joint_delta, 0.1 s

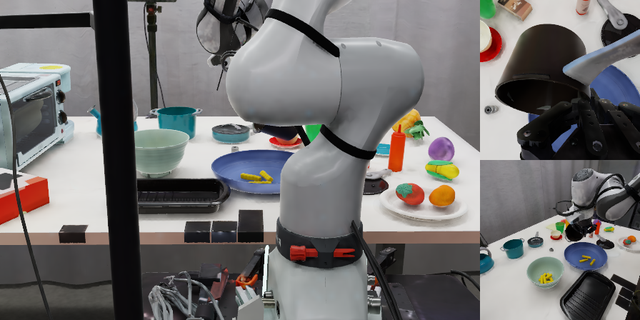R joints 13 16 -2 -120 -37 135 -73, 593 32 144, 15 -42 -89, -94 -35 1, 10. Camera -755 99 480, 95 1 -31, 1 -100 0

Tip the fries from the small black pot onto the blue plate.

R388540557584779516251490
